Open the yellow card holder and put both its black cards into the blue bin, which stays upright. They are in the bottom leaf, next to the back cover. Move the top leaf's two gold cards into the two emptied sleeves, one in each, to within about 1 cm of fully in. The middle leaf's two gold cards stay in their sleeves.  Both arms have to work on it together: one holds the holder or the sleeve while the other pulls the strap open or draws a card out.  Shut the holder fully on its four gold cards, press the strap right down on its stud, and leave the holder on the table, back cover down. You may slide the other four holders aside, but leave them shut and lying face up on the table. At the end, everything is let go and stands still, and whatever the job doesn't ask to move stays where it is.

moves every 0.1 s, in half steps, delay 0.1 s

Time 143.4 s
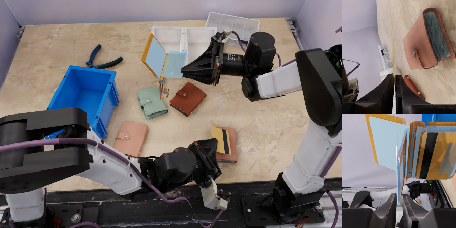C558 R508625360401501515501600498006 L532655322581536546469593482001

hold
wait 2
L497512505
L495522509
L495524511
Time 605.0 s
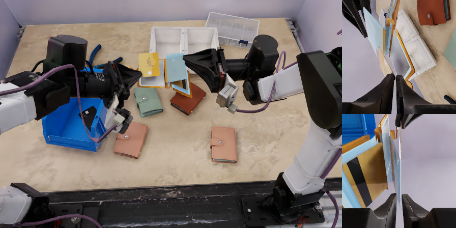C558 R509625367400499495501400502007 L482622353582548532456588482002

L511528492499500493499
L513532488496500495499
L516528490496500495499
L519526489495500497499
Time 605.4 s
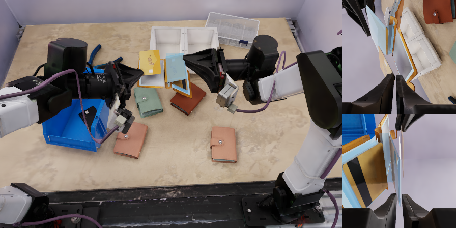C558 R509625367400499495501400502007 L483622354583544534459590485002

L520528488493500496499
L512528490492498498499
L503528490493498501499
L498526490492498503499
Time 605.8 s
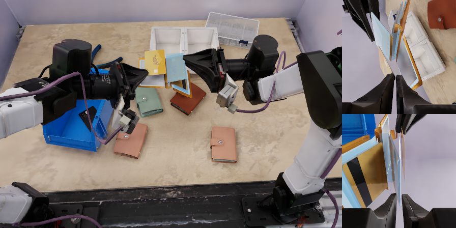C558 R509625367400499495501400502007 L486622354585541533461591486002

L498528490492498503499
L498528490492498503499
L498528490492498503499
L498526490492498503499
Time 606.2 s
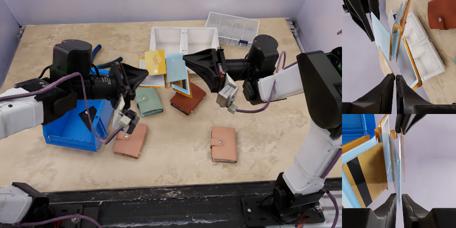C558 R509625367400499495501400502007 L486623354585541533461591486002

L499518493
L499508497
hold
hold
